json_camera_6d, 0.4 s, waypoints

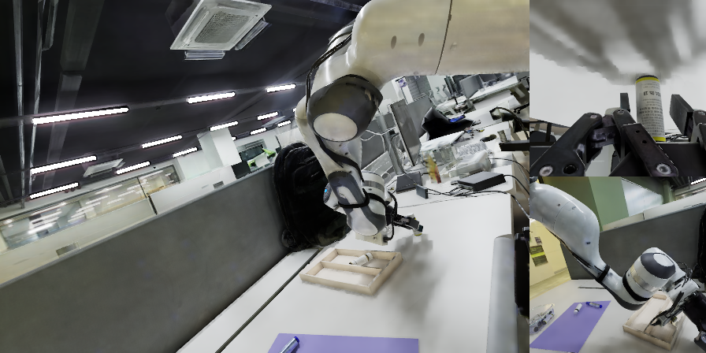R 506 172 887, 91 36 21, -25 6 97, 40. Camera 425, -39 -92 -5
{"arm": {"position": [0.506, 0.172, 0.887], "rotation": [-0.335, 0.932, -0.142, -0.251, 0.058, 0.966], "gripper": 0.040}}

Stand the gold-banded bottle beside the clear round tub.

{"arm": {"position": [0.452, 0.149, 0.874], "rotation": [-0.418, 0.896, -0.153, -0.242, 0.053, 0.969], "gripper": 0.048}}
